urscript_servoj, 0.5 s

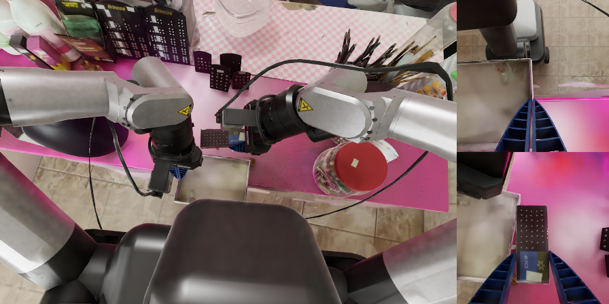R joints 41 -152 -59 -117 28 -39 33, 305 -11 112, -5 55 -84, 99 11 2, 47. L joints 40 162 56 -116 -31 -70 43, 201 124 76, -42 3 -91, 6 100 0, 3. Camera 134 -11 718, 21 2 -98, 8 -100 0
servoj([0.7157, -2.6471, -1.0307, -2.0458, 0.4845, -0.6879, 0.5700]) # right
rq_move(138) # right
servoj([0.7041, 2.8193, 0.9812, -2.0204, -0.5389, -1.2159, 0.7509]) # left
rq_move(248) # left

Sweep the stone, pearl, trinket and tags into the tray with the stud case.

servoj([0.7528, -2.6735, -1.0093, -1.9926, 0.4916, -0.6649, 0.5687]) # right
rq_move(164) # right
servoj([0.7103, 2.8192, 0.9878, -2.0910, -0.5134, -1.1892, 0.7269]) # left
rq_move(255) # left
